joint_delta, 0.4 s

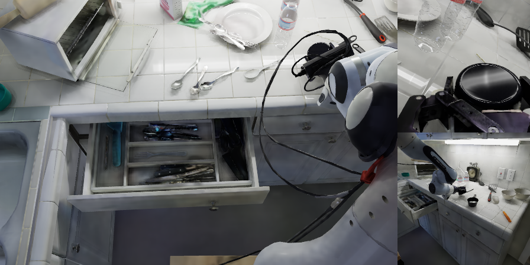R joints -35 35 18 -108 140 147 -11, 737 -179 266, 93 10 -36, 26 -86 44, 79. Camera -16 209 1165, 46 0 -89, -1 -100 -1

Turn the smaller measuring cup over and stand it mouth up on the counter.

R538412411389516378107460
